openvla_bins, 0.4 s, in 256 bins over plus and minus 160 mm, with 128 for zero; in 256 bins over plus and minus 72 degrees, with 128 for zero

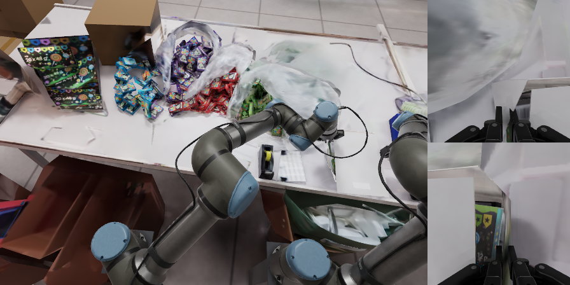R 738 62 1098, -47 31 83, 88 21 43, 10. L 518 -11 1111, 42 30 86, 91 -10 -41, 12. Camera 1026, 3 -54 -84

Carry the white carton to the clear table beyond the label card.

153 142 151 128 128 128 0 154 142 151 128 128 128 0
